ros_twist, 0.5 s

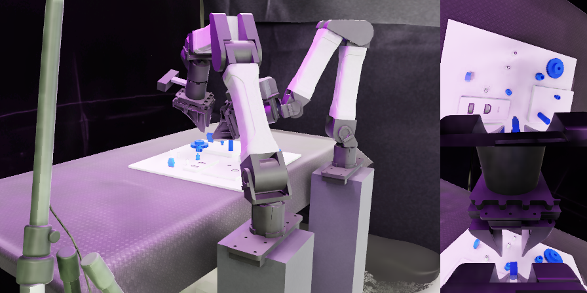R 338 -101 89, 96 14 -24, 21 -93 30, 10. L 366 -83 119, 32 -22 -92, 19 -93 30, 31. Camera -328 951 382, 51 -82 -25, -85 -53 0

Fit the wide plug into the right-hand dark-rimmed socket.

right_twist: {linear: {x: 0.000, y: 0.000, z: 0.000}, angular: {x: 0.00, y: 0.00, z: 0.00}}
right_gripper: {position: 0.000}
left_twist: {linear: {x: -0.009, y: -0.015, z: -0.030}, angular: {x: 0.01, y: -0.02, z: 0.00}}
left_gripper: {position: 0.032}
